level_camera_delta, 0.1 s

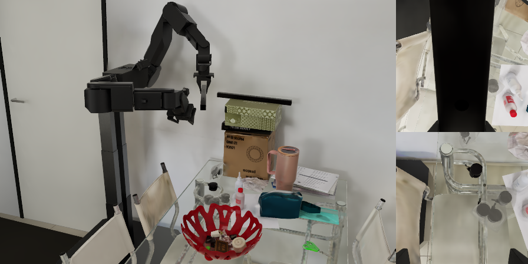R -55 516 1543, 21 78 58, 95 -2 -32, 65. L 29 470 1888, 0 100 0, 100 0 -3, 25. Camera 961, 0 34 94, 100 0 0

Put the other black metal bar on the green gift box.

R512568509504509500507 L500500500500500500475
